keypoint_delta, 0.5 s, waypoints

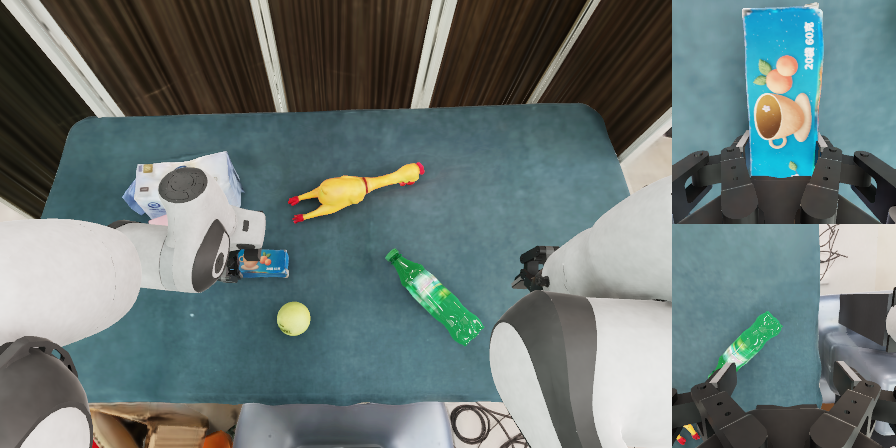R 237 560 121, -1 100 1, -5 1 -100, 85. L -234 829 305, 0 100 1, -3 1 -100, 49. Camera 866, -3 90 43, 100 3 0

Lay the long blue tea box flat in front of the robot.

L503457487499500495499500504
